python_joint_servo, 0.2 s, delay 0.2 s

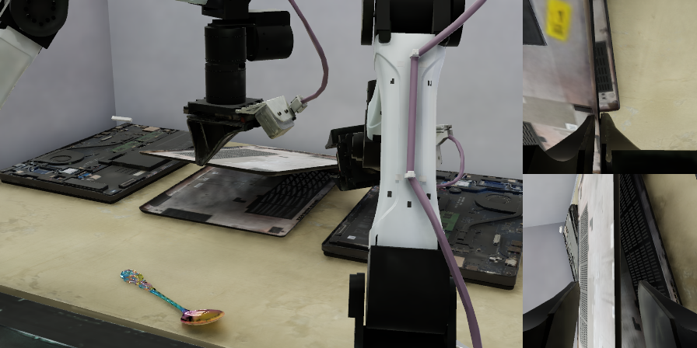R joints 19 122 62 39 -11 78, 503 -70 74, 81 47 -36, -24 -28 -93, 45. L joints -37 126 116 -80 1 58, 341 78 108, -2 -1 -100, -100 9 2, 3. Camera -503 -410 418, 85 40 -33, 43 -90 0
right.servo_j([0.324, 2.134, 1.083, 0.685, -0.194, 1.369])
right.gripper.move(0.045)
left.servo_j([-0.648, 2.199, 2.019, -1.393, 0.020, 1.009])
left.gripper.move(0.003)

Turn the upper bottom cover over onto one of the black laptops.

right.servo_j([0.324, 2.134, 1.074, 0.685, -0.200, 1.370])
right.gripper.move(0.044)
left.servo_j([-0.647, 2.196, 2.027, -1.405, -0.002, 1.001])
left.gripper.move(0.000)
